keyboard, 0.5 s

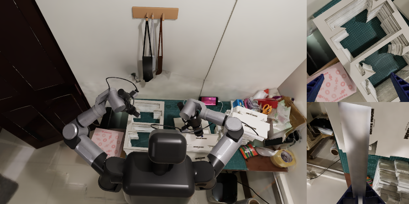R 352 1153 482, 38 88 -27, 3 28 96, 8. L -122 1024 602, 25 91 34, 81 0 -59, 103. Camera 1368, 1 84 55, 100 -2 0

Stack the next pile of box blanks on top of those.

R> a1 f20 s1 x8
